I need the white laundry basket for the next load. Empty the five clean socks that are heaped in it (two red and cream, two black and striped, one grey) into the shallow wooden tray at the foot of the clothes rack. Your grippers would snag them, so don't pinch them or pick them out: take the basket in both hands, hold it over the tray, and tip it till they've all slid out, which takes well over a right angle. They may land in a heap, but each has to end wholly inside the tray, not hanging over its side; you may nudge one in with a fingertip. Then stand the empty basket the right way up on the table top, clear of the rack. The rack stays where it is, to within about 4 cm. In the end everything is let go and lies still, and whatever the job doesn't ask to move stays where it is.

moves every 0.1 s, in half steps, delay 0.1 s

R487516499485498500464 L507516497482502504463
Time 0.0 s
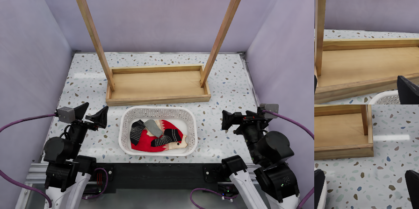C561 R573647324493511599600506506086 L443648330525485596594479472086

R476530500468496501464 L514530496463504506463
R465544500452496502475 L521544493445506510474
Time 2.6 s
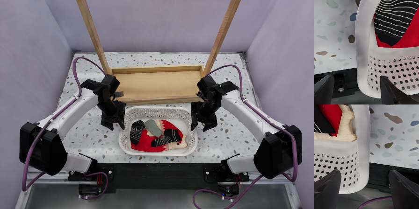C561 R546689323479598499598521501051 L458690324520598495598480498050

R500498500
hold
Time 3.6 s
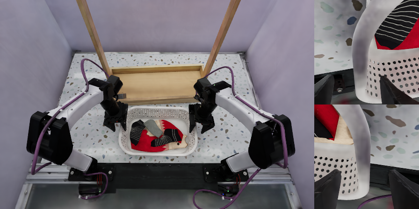C561 R544695322479597489598521499051 L459696325519597485598480499050

R489544490490498502480 L509548487488504499480
R491528491495498502480 L507534486493504499480
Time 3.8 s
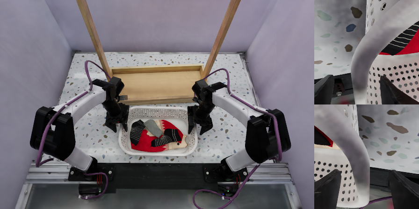C561 R544699322479597485598521499048 L460699325520596482598480499047

R496518491498498501486 L505522487496502500486
R497516488 L502520486
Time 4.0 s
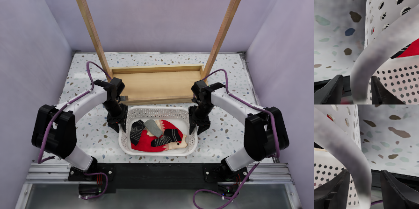C561 R543700323478596484598522498032 L460700325520596482598479499031

R499516487 L502520484494502501500
R500516485 L501520482495502502500
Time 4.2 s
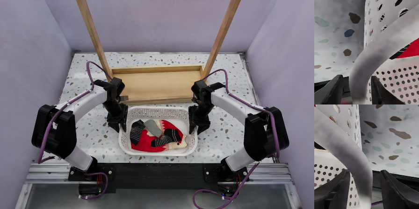C561 R543700323478596485598522499031 L460700325521596482598479499030

R499512487497498499469 L502516484495502502469
R499506494498498501469 L502510490496502502469
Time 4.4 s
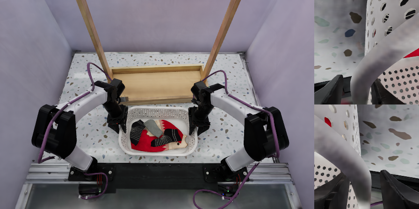C561 R543701322478596484598522499025 L461701324521596481598478499024

R499502498500498500482 L498508496499500503481
R506504499498502496488 L490508498499500507487
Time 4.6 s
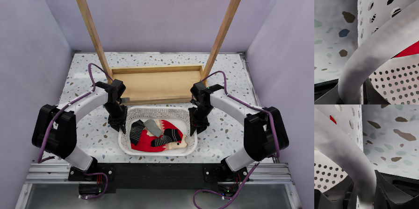C561 R542701321477596483597524500013 L462701324523595480597477498013

R506504499498502496488 L492508497498500505487
R505504498498502496488 L492508497498500505487
R505502498 L492508497
R505504498 L492506497
R505502498 L492506497
R504502498 L494506496
R504502500 L494506496
R504502500 L492506497
R504502500 L492506497
R504502500 L494506496
R504502500 L494506496
R504502500 L494506496
R504502500 L492506497
R504502498 L492506497
R504502498 L494506496
R502478499 L497480499499500503490
R501454502502500499490 L502454499502500499490
R502422504504498500490 L503422501506498499490
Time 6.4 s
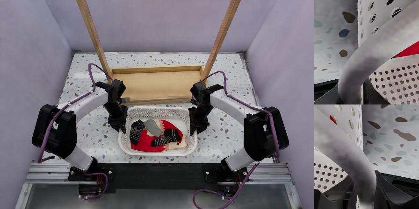C561 R542701321477596483597524500013 L462701324523595480597477498013

R502392505509498500490 L503394503509498500490
R502364510518498501490 L504360505518496501490
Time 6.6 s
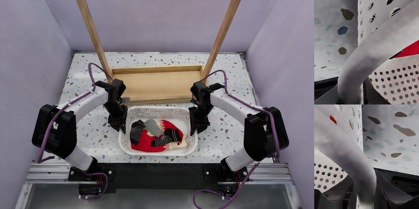C561 R542699321478596482597523500013 L462699324523595480597477498013

R505348511525496502490 L504342500526494499490
R503380503520496504490 L503374492520494500490
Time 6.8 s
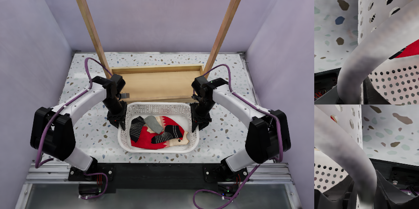C561 R543691323479597486598522502013 L462692325522596484597477497014

R499420494511496504490 L501414487513494499490
R496458486 L497452484
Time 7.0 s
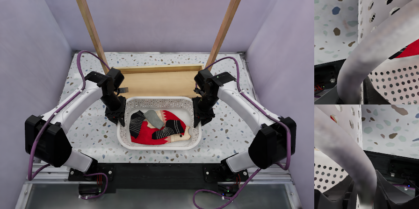C561 R543682325479597492598521504013 L463683326522597490597477496014

R493472490 L497466488
R492472493 L496466491
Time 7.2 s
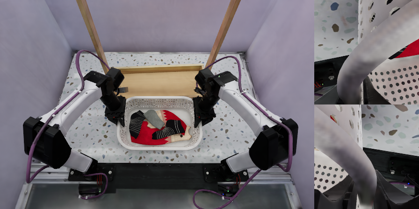C561 R544681324479597492598521504013 L463682325522597490597477496014

R493472494 L497466493
R493474494 L497468493
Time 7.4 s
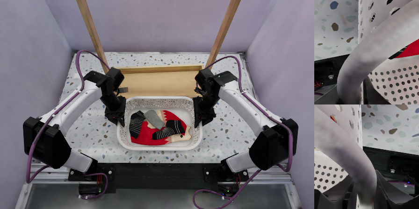C561 R544681324479597491598521504013 L463682325523597490597477497014

R494480496504500505490 L497474497
R497490497 L500484500
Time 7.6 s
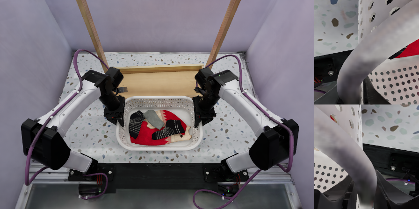C561 R543679323479597491598522504013 L463680324522597490597477497014

R499494498 L502492504
L502498505
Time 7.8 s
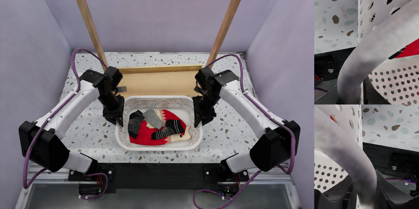C561 R543678323478597492597523505013 L462678323522597491597478497013

L502502505
L502502505
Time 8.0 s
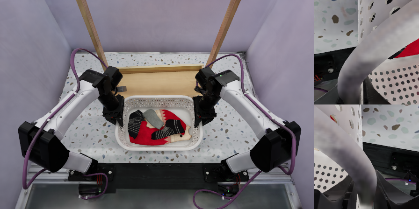C561 R543678323478597493597523505013 L463678323522597491597477497013

L502502505
L502502505
L502502505
L502502505
L502502504
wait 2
R502480523513498501490 L497480519512498503490
R507458545527496497490 L497458537527496505490
R506436572541492499490 L499436560542496505490
R506422592552490498490 L502424576550494504490
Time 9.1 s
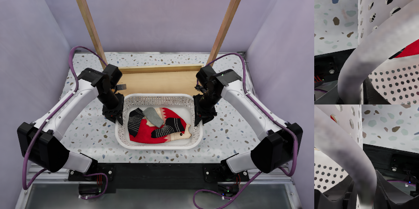C561 R543675325477597498597523506013 L462675326522597496597478496013

R504422610556490499490 L504424591556494503490
R502426622559488500490 L504428606558494502490
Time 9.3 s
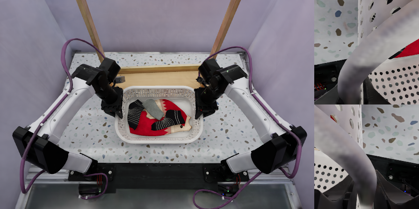C561 R543669331477597510597522509013 L463669331522597508597479494013

R497434648562488501490 L506438629563494502490
R492442672564488502490 L505444651564494502490
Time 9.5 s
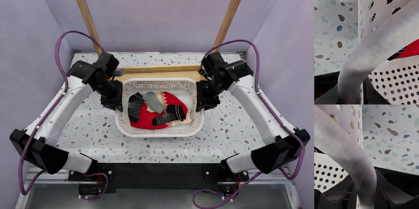C561 R544664337477595521597521513013 L463663337522595520597479492013

R488458692563488502490 L504458669564496502490
R485468700563490502490 L504466683563498502490
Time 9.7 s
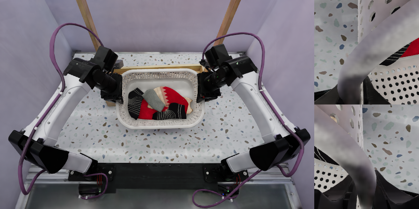C561 R544660344476592530597520516013 L464660342522593530598480491013

R483472705565492503490 L503470690564498502490
R480468709568492504490 L501466695567500503490
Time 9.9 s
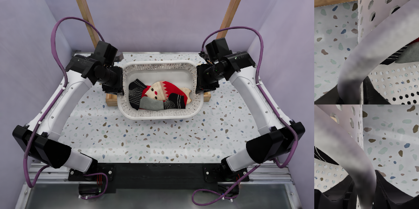C561 R544660358475588541596519520013 L463659355521589541598482491013

R479464710570494504490 L500462698572500503490
R478460712572494503490 L499458702573500502490
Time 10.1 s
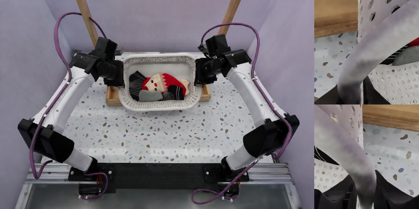C561 R543661369474583549596517522013 L463660366520584550598483489013

R478458712574496504490 L498458703573502502490
R479458710574496504490 L497458701573502502490
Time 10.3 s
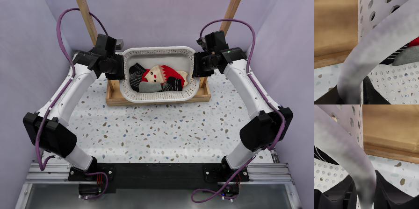C561 R543662381473577557596515524013 L462661377519579559598485488013

R481456704574496504490 L498456699574502504490
R480450702574496504490 L496450695576502503490
